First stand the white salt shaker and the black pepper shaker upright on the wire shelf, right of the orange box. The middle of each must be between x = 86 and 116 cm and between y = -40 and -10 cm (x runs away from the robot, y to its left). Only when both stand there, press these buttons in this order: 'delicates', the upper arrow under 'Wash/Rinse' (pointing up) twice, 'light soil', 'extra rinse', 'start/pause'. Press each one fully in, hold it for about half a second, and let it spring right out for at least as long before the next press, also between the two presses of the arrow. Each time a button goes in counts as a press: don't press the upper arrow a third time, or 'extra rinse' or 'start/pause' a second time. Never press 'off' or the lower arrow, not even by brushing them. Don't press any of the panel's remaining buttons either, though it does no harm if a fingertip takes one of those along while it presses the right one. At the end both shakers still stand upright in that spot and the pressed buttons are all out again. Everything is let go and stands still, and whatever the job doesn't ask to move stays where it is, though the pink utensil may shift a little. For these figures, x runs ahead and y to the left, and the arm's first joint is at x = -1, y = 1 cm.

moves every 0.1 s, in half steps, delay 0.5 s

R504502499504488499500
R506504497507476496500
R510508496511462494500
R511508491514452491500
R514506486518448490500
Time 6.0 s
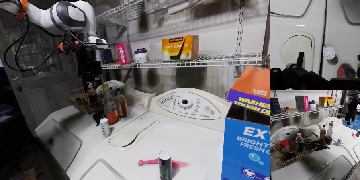C517 R446537395492597478421507561088e384447313

R514504483521446490500
R514506480523446491500
R514508480524446490500
R511512480527446493500
R510516481528446494500
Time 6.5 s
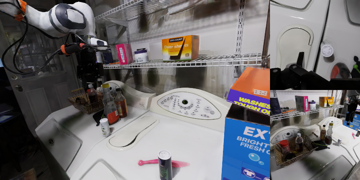C517 R447539396495598481414505550088e384447312

R507520484531448497500
R504522487534450500500
R503526489537452502500
R501530490540454505500
R503534491543456508500
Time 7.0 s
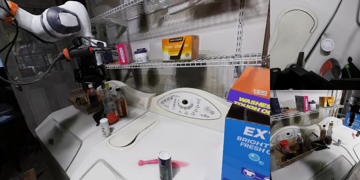C517 R451542395504600494402505518088e379447305

R504538493544458509500
R506542494545460511500
R506544494547462512500
R507548498548466513500
R511554500550470515500
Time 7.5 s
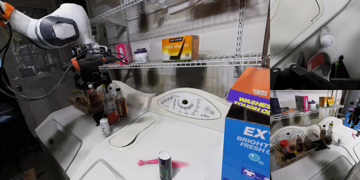C517 R454548393501599514401503489088e378448297

R516562501548474516500
R518568501548478516500
R523570503545482516500
R520564503540486516500
R520552505534488514500
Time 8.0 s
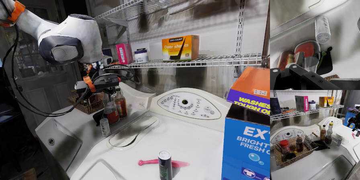C517 R455556391486591539406499467088e384448293

R523530511521490507500
R524524512518492504500
R521518515517492505500
R519518512517494505500
R520518508516494504500
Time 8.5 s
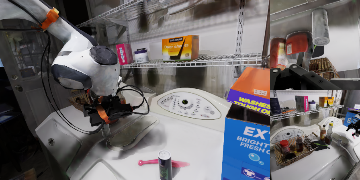C517 R455569389470574560410498457088e396448298

R518518507516496504500
R518518507516496504500
R518518507516496504500
R520514505511496503500
R520508503508498500500
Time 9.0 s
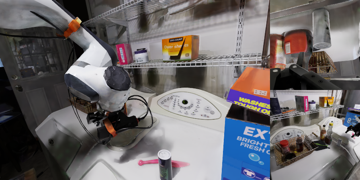C517 R456573389464566566411498454088e402448309

R520500503507500498500
R518494504507500498500
R516490504507500498500
R516488504507500498500
R513492501507500498500
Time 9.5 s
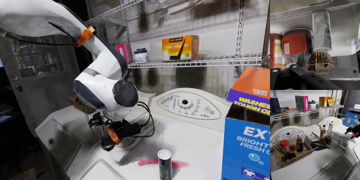C517 R457578389460559570413498452088e406450320

R508496500
hold
hold
hold
hold
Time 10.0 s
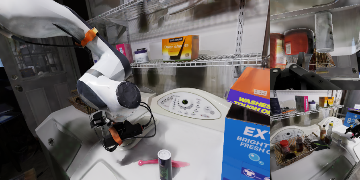C517 R458577390460558571413499451088e407451323

hold
hold
hold
hold
hold
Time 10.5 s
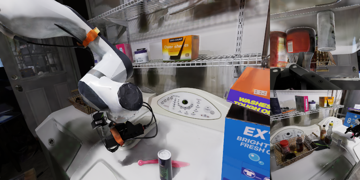C517 R459577389460557572413500451088e407451324

hold
R486518523
R472536543
R463556559
R462558547
R465560542493498499500
R472554537494500497500
R479544536
R483538531496502496500
R489534526496500496500
R493528518494500494500
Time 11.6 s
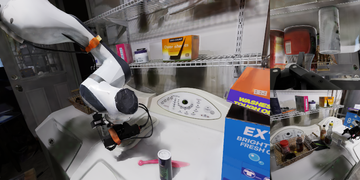C517 R455582398459555573413500451088e408453330

R496526516494500494500
R497524514494502494500
R497522514496502496500
R496522513494502497500
R499522510493500496500
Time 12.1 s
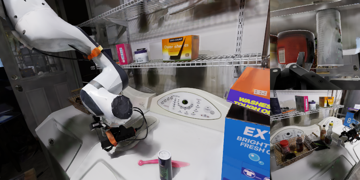C517 R450587404459555573413499451088e408455337

R497520509494500494500
R499518507494500494500
R500516506496500496460
R501514501496500496460
R503514500496502496460
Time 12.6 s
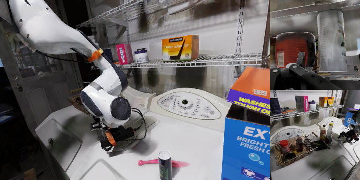C517 R449589407459555573413499451088e408456340

R503512500496502496460
R503510500496502496460
R501510499496500496465
R500506500497500497474
R500506497497500497478
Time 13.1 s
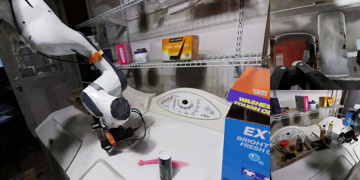C517 R448590408459555572413499451070e408457341

R500506497497500497478
R500506497497500497478
R500506497
R500506497
R500506497
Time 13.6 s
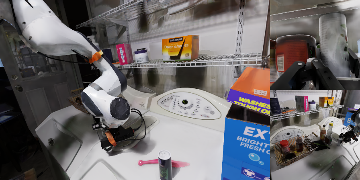C517 R448591408460556572413500451041e408457341

R500506497
R500506497
R500506497
R500506497
R500506497
R500506497
R500506497
R500506497
R500506497
R500506497
R500506497
R500506497
R500506497
R500506497
R503468497496508499490
R507432498496516499490
R527392495497528500490
R540354494503536503490
R562342485507540507490
R579344476509542508490
R596362470509542508490
R606380469509540508490
R616394470506538508490
R623400474504538507490
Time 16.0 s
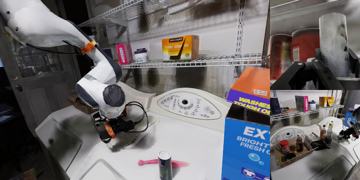C517 R454585410470561573408502460041e405453333

R628402477503538506490
R631404480503538506490
R631404480503538506490
R633406478503538506490
R635408478503538506490
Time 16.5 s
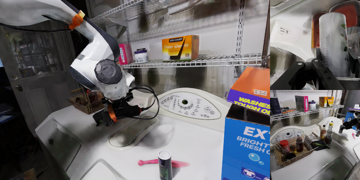C517 R476562407492558581401503489041e401448313

R638412478502538507490
R643416480500538506490
R645420480499538507490
R648424479497538506490
R651426479497540506490
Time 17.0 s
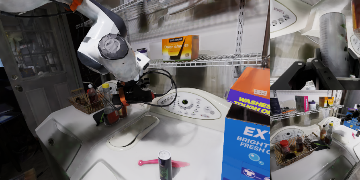C517 R500546405513557581401503514041e401448312

R652426478496540504490
R654426479497540503490
R641432481497536503490
R628440483497532503490
R619448481496530504490
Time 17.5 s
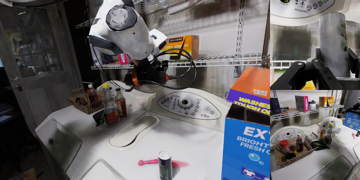C517 R523530402532555577407501537041e403449316

R590464482496522504490
R590464485497522503490
R595464486497524503490
R606458486497526503490
R589466486497522503490
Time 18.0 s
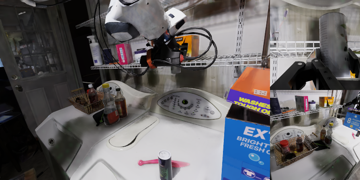C517 R544518401547555570417500555041e407452326

R593468490496522501490
R599470493496524501490
R610466496496526501490
R592472494496522501490
R596478501496522501490
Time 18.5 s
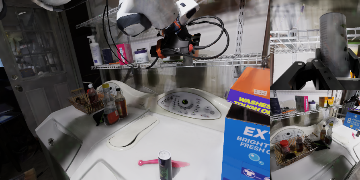C517 R559511401556555562426499567041e413456335

R602482507496524501490
R608482510496524501490
R593484507496520501490
R586490509496518501490
R576494507496516501490
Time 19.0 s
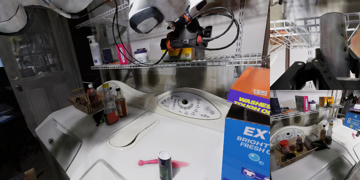C517 R572506402563555555434499575041e420463344

R569492506496514501490
R561492503496512501490
R552492501496510501490
R545492497496508504490
R540490494496506504490
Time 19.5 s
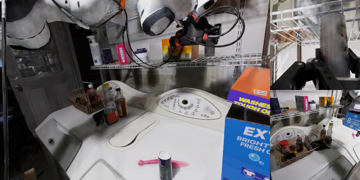C517 R585505406569555548444499583041e428473351

R537488491496506504490
R535488490496506504490
R535490490496506504490
R530492487494506503490
R524492484494504503490
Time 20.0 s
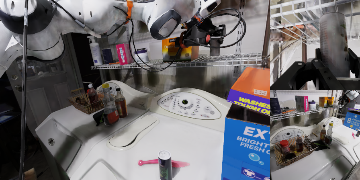C517 R592506410572554544448499586041e434482355

R517492483494504503490
R514490480496504504490
R512490479496504504490
R511490477496504504490
R511492480496502504490
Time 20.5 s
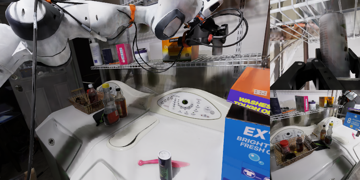C517 R596506412573554543450499587041e438486355

R507494487
R504498496
hold
R499502504
R499502504
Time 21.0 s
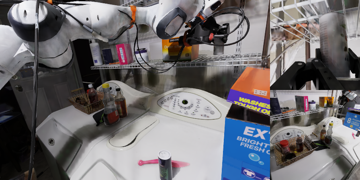C517 R597505411573555541451500587041e439488355

hold
hold
hold
hold
hold
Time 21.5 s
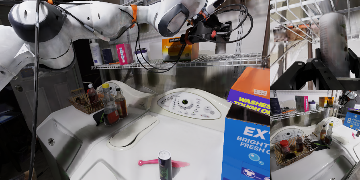C517 R598505409572556540451500587041e441489354

R511510503
R521520507
R527526510
R531530511
R530528512
R524520512
R517516511
R510514510
R506514508
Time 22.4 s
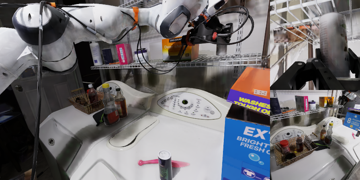C517 R599506410572557540452500587041e442490353

R503514506
R503512506
R503512506
R503512506
R503512506
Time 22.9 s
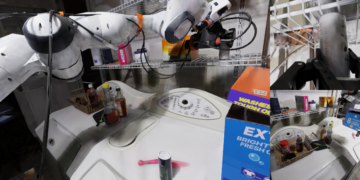C517 R603511411572557539452501588041e446497352

R503512506
R503512506
R501512504
R500512503
R500512503
R499512501
R499512501
R499512501
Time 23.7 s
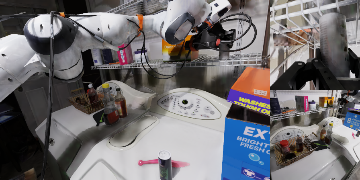C517 R603512411572557540452500588041e447497352

R497512500
R497512500
R497510500499500501524
R497508500499500501524
R497506500499500501524
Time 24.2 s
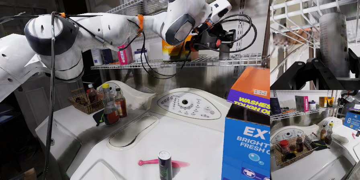C517 R604512411573556540452500588041e447497352

R499496496497500500516
R498480493499500499507
R496472490
R470462476
R446454461
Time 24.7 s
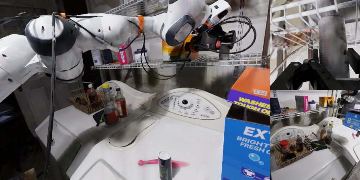C517 R604514412572556540451499587054e447498352

R440454461
R416458457503502503500
R400466451504504504500
R389474439504506504500
R382492432504510504500
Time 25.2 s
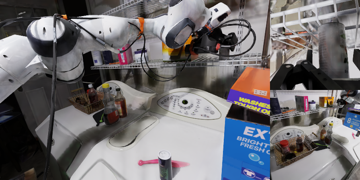C517 R604516412572557540451500587065e447498353

R380508425503514506500
R380522420502518507500
R384538418502522507523
R390546418502526507523
R394552419503528508520
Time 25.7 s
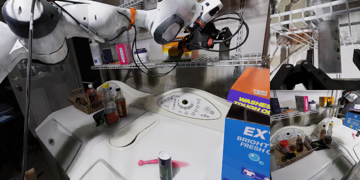C517 R595510407574555539452502588065e436484355

R418534432504522507510
R424534432506524506500
R427532429506526506500
R421538423507530504500
R434526436507524504500
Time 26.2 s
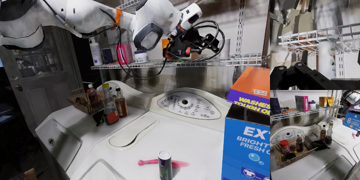C517 R579515400577556531461503592078e421471355

R433528437507526504500
R431530433507528504500
R428536425507532501500
R445524436506526500500
R447528434504528499500
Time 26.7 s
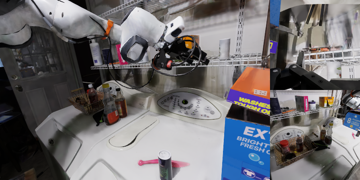C517 R567525393579558520473503596088e411467357

R444530432504530499500
R437534425504534499500
R451520436504528496500
R448520436504530496500
R447522434507532496500
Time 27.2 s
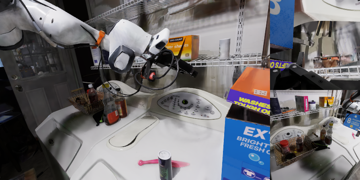C517 R555534386579560511485502599088e400467360

R438528426507536496500
R451516438507530496500
R448518439507530496500
R444520437508532497500
R435528432508534497500
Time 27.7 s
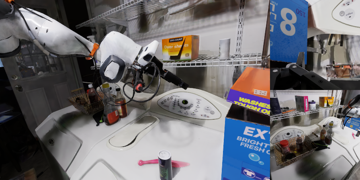C517 R545543380579561501497503600088e391471366

R448514441508528497500
R447514443507528496500
R443516441508530497500
R434522436508534497500
R448508447508528494500
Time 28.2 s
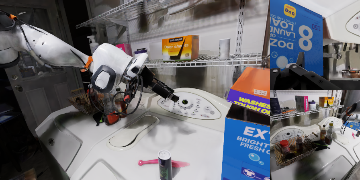C517 R536552373578562490510504599088e382479374

R445506447508530494500
R441510446510530493500
R434518442511534494500
R448504453510528493500
R446508453510528493500
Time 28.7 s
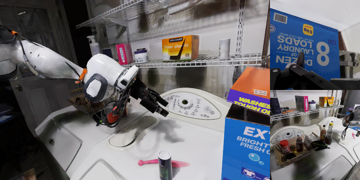C517 R526562366575563479523505597088e372489379

R441516451510528493500
R437524450510530493500
R447514457508526494500
R451508464508524494500
R459502468510522493500
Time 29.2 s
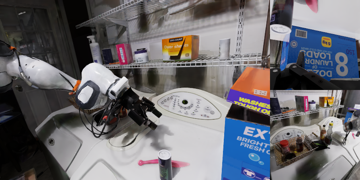C517 R516569359571563469536505593088e361500381

R461502471510520493500
R466500472508518494500
R469498475508516494500
R473494479508516494500
R476492482510514496500
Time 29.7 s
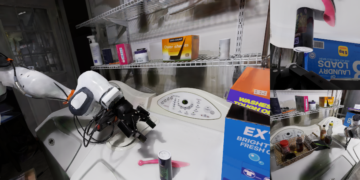C517 R507576353567563461547505588088e353509381

R476490485510514496500
R477490486510514496500
R477490486508512494500
R480488489508510494500
R484486490508510494500
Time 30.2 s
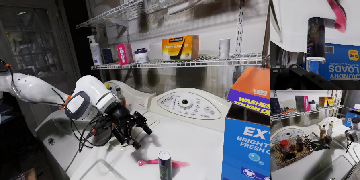C517 R502580350565563457552505585088e349514380

R487482493508508494500
R490480493510508496500
R490480493508508497500
R489480495508508497500
R491480497508506497500
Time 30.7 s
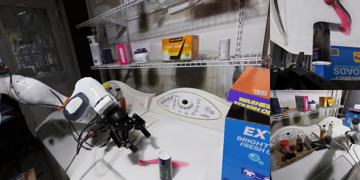C517 R500582348563563455555504583088e347515380

R492484500506504497500
R494490500
hold
hold
hold
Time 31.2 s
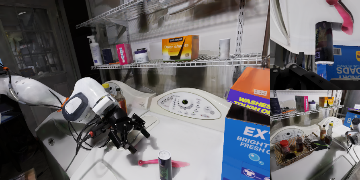C517 R499581347563562454557503582088e346516379

R501504501
R503504503
R503504503
R503504503
R503504503
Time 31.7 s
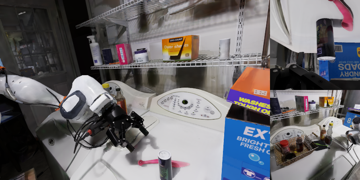C517 R498579347563562454558500581088e344515378

R503504503
R503504503
R524518487
R546530470
R564542457
R562538462
R560536467
R551532477504494501500
R542530485503492500500
R535526487503494500500
R530524490503494500500
R520516494503494500500
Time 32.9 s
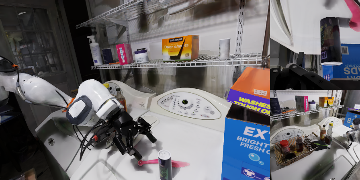C517 R505584341562562452560501580088e355514383

R515514496500494500500
R514514497500494500500
R513514496500492500500
R515516493500494500500
R513514493500494500500
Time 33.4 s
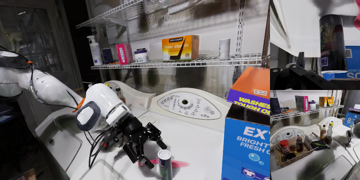C517 R512588336562563453561501580088e368511387

R511512494
R510510496501494499500
R506508497500494500460
R503508500500494500460
R500506500500494500460
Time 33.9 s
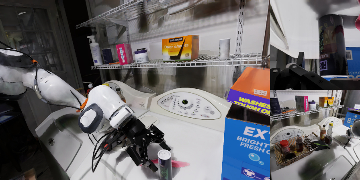C517 R515590335562563453560501580088e372510387

R499506501499494499460
R500506500499494499460
R499506499499496499465
R500504497499496501474
R500504497499498501478
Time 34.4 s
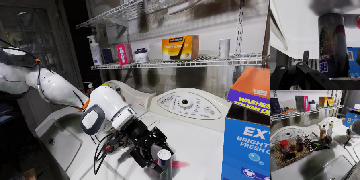C517 R516590334562564453560500580075e375510388

R499504499499500501478
R499504499501500501478
hold
hold
hold
